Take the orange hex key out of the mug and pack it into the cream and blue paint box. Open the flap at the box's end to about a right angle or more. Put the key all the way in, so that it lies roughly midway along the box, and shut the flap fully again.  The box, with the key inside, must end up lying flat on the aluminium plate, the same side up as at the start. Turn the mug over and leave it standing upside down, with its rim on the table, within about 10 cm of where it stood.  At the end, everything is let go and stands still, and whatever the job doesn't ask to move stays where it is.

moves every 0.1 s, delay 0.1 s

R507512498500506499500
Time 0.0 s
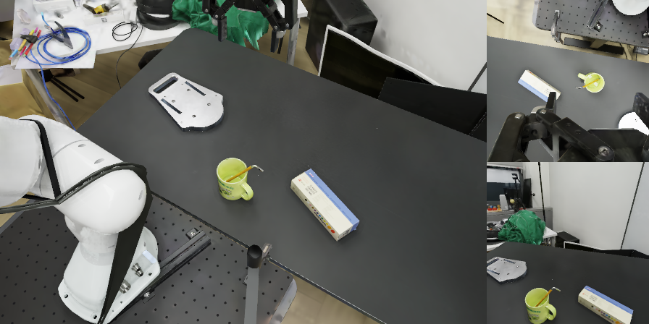C556 R503611382497597476407506536088e426549310

R514524496501513499500
R526543493501523498500
R535558491502530498500
R542571489502536497500
R546579489502541497500
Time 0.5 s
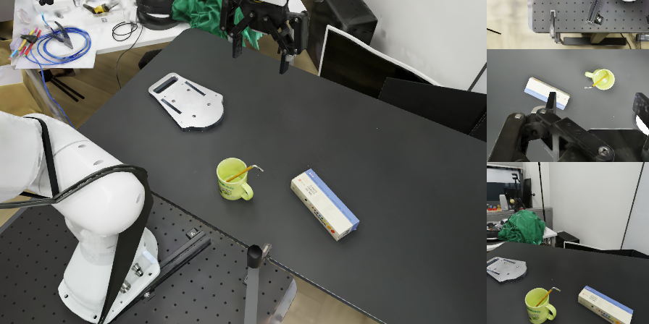C556 R512624379494597478419508558088e428547315

R547582489503543497500
R547583491503545497500
R547583491503546497500
R548583491503546497500
R549583492503546497500
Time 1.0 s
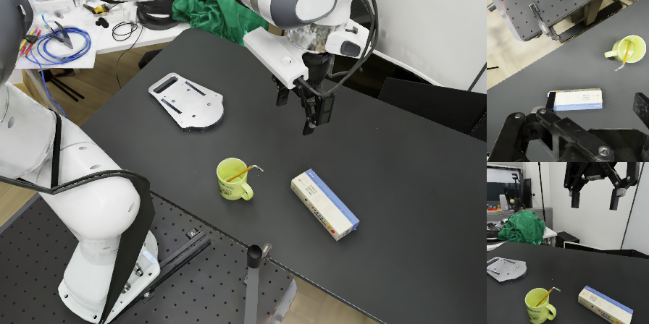C556 R527652374489598485456509589088e438546326

R550583491503546497500
R551583491502545497500
R552583490502545497500
R555583490501545497500
R557583490501546496500
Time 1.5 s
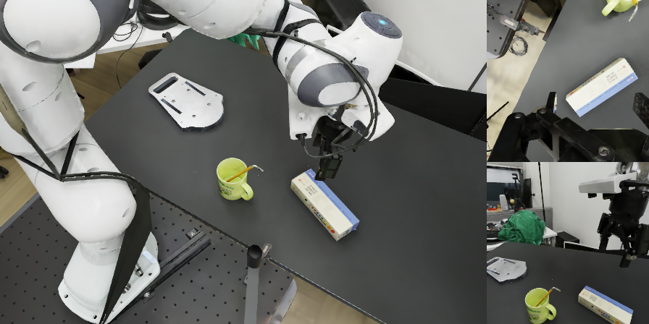C556 R545685369487599497516505599088e461551343

R558583490501545496500
R558583489500544496500
R555577491500540497500
R552572493501537497500
R543557497501530497500
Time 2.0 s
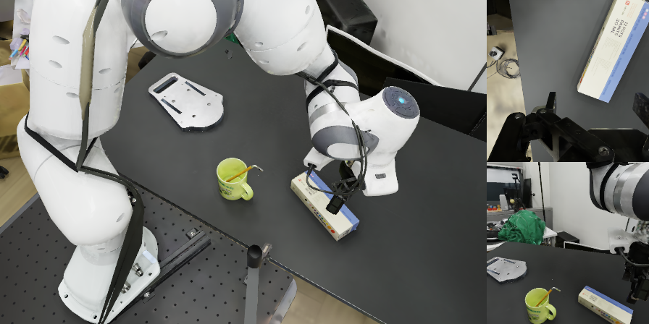C556 R562713364491600503564503577088e483565356

R536544499501523498500
R530533501502519498500
R527527503502517497500
R521517504502512498500
R515510504502508498500
